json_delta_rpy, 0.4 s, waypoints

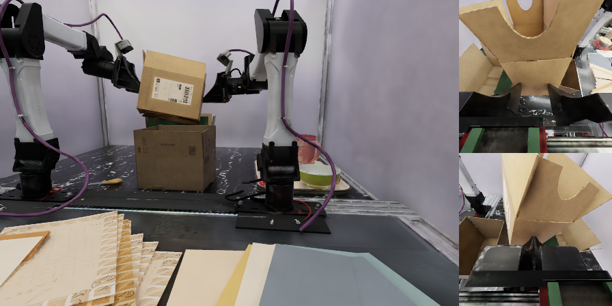R 354 -63 256, 7 100 -4, 99 -6 15, 0. L 312 156 288, 14 -96 -22, -97 -18 14, 60. Camera -557 -257 250, 97 12 -20, 12 -99 0

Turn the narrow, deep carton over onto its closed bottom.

{"right": {"position": {"x": -12.5, "y": 6.7, "z": 1.7}, "rotation": {"roll": -0.2, "pitch": -7.2, "yaw": 3.0}}, "left": {"position": {"x": 8.1, "y": -7.5, "z": -9.1}, "rotation": {"roll": 0.6, "pitch": -7.4, "yaw": -3.4}, "grip": 0.71}}
